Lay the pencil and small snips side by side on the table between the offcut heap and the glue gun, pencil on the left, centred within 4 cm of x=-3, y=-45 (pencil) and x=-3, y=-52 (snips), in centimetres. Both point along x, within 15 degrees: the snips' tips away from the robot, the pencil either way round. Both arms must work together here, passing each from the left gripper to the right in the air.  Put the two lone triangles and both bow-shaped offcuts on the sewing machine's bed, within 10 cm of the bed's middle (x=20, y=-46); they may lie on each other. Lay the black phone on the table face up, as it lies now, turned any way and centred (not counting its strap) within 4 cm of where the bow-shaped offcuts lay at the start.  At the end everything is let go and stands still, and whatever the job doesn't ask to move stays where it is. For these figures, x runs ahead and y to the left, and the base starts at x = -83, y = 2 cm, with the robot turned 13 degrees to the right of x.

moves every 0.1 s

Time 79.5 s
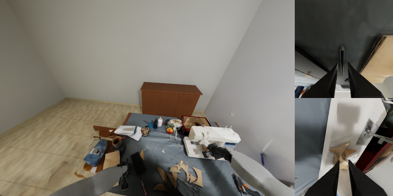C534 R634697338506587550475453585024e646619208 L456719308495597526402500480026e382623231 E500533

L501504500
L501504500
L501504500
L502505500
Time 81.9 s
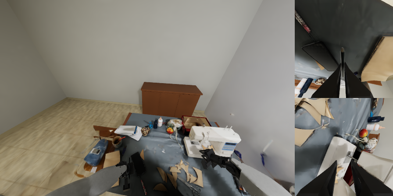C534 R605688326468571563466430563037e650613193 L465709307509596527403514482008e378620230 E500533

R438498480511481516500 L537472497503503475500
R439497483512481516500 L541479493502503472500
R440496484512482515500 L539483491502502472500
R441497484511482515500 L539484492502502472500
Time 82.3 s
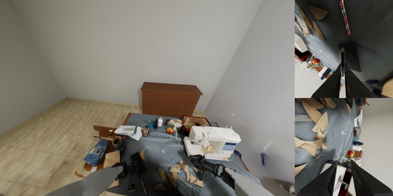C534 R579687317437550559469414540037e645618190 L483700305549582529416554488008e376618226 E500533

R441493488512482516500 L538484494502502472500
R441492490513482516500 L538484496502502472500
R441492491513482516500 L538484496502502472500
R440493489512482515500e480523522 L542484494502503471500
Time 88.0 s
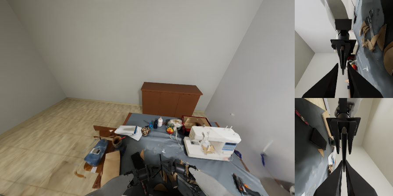C534 R524681309404500526500400499008e630635210 L521681300597500526500600501024e392635223 E500533

R547504490500499492500 L452506500500501510500
R563512488500499483500e548455496 L443511511501501520512
R569518488500499475500e551447498 L441514523503501527512
R573517491501500469500e551442498 L446510528504502529507
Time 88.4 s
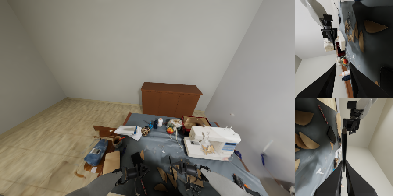C534 R543685306405520526479402499008e643623209 L500689303593528524471596501035e380624223 E500533

R575517490501499466500e547440497 L451505532504503528500
R577519489500499464500e543440498 L454507530504503528500
R578519490500499464500e538441499 L455508528504502528500
R576517490501499464500e532444501 L457507527504502528500
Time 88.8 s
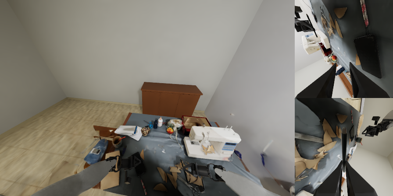C534 R568693303422557526441419499008e656605208 L482694314575562523435576506035e374615229 E500533

R573516491501499465500e526450501 L457506527503502528500
R567514491500499468500 L457506528503503528500
R561513491500499471500 L456507528503503528500
R559512491500498472500 L457508527503502527500
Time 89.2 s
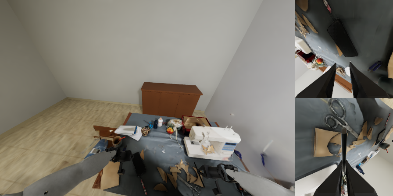C534 R595699301454585526411454497008e663591209 L464698324545586523411544511035e373612235 E500533

R559513492500499472500 L455509528503502528500
R558513492500499473500 L457511527503502526500
R556515491500499474500 L463512527503502523500
R544519493500499481500 L474520520502502517500
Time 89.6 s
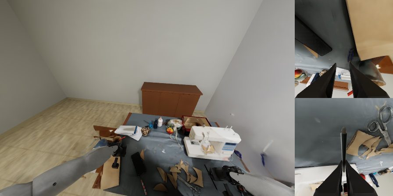C534 R617705299488596526401489496008e665587209 L445704334512596526401508514035e375612241 E500533

R532523494500500487500 L482527514501501512500
R520527496500500492500 L493523507500500506500
R508529497500500496500 L500516502e505500509
R500524498 L502511500e502497508
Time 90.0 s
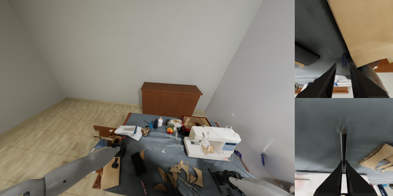C534 R625717295499597525400500496008e663592208 L442714334504597524401500516035e378615244 E500533

R499516501 L499508503
R500507502 L498502509
R500500502 L500502506
R501498501 L502502502
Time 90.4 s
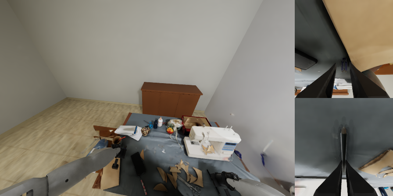C534 R624720295499597525400500496008e661596208 L442716335503597525401500515035e379615245 E500533

R501498500 L502500501
R502498500
R502498500 L500498502
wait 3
R500499500500500499518 L501500503
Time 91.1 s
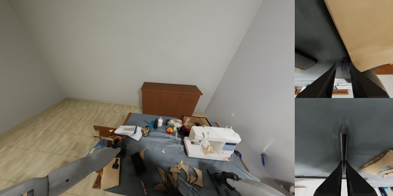C534 R625720295499597525400500496011e661596208 L442716335504597525401500515035e380615245 E500533

R500499500500500500518 L501500506
R500499500500500500512 L502501507
L502499508
L501501506
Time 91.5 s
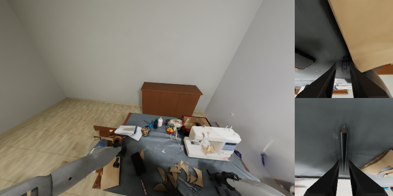C534 R625720295499597525400500496025e661596208 L442717338504597526401500514035e381616247 E500533

L500504503e501495507
L500503500e499494507
L500501502
L499501504
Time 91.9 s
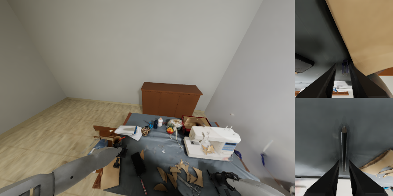C534 R625720295499597525400500496025e661596208 L442720338503597525401500515035e381616248 E500533

L499502502
L500502501
L501502501
L500503501
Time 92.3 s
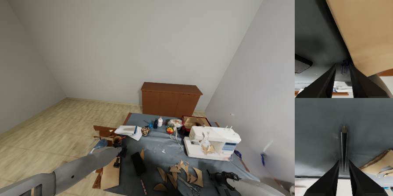C534 R625720295499597525400500496025e661596208 L442720338504597525401500515035e382616249 E500533

R500500500 L500500500
L500500500
hold
hold
hold
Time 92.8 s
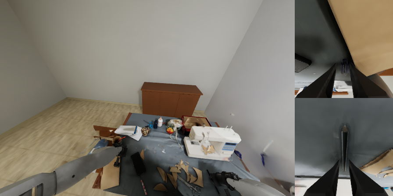C534 R625720296499597525400500496025e661596208 L442720339504597526401500515035e382616249 E500533

R500491500 L500499499500500500476
R499483500 L500499499500500500476
R488470500500500506500 L500499500500500500487
R480459503500500510500 L500499500500500500493
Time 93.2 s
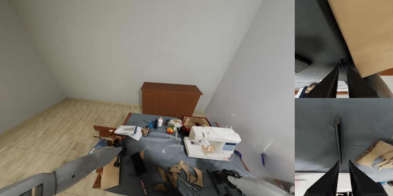C534 R621712297494596526400495497025e663592208 L442720339504596526401500515019e382616249 E500533

R461465503499500518526 L500491500499500500493
R445475503499500525526 L500483499499500500493
R436482503499500530514 L511469495500500494490
R434484502499500531500 L519459490500500489490e481479495
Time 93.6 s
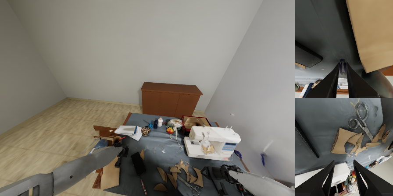C534 R601701300461588526408460496050e664589209 L448714336510596524401506515019e380614248 E500533

R435484504499501531500 L531463483499498481490e481481490
R437484505499501530500 L543468481499497475490
R438484506499501530500 L550477474498497472490
R437482508499501531500 L553483468496498470490
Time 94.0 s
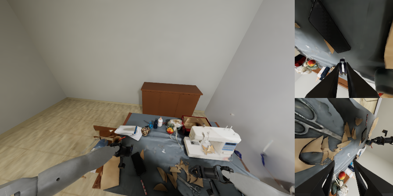C534 R576695300427564525434425497050e659600208 L465701330543587525410541512019e375610244 E500533

R437483507499501531500 L552486466496498470490
R436482507499502531500 L550484470497498471490
R434483506499501531500 L550482473497498471490
R434483505499501530500 L550482473497497471490
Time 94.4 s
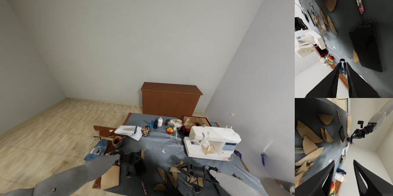C534 R552688303408528526470405499050e648617208 L486695319575563523435575508019e375614237 E500533

R442484506499501526500 L553482472497497470490
R448484506499501523500 L556483470497498469490
R465489505499500515500 L556483471496498470490
R477493504500500509500 L555483472496497471490
